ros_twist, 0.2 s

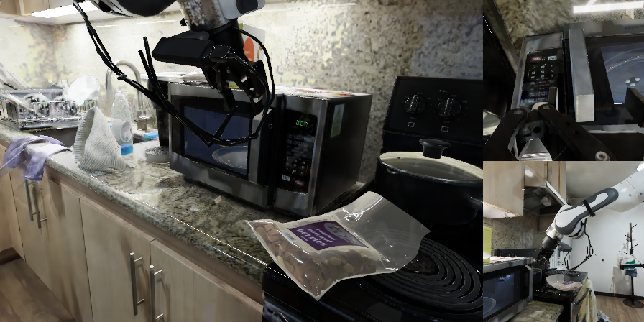R 743 5 265, 53 6 -85, -7 100 3, 70. Camera 333 -433 336, 65 70 -29, 74 -67 5

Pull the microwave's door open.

twist: {linear: {x: 0.038, y: 0.012, z: -0.051}, angular: {x: -0.01, y: 0.00, z: 0.06}}
gripper: {position: 0.070}
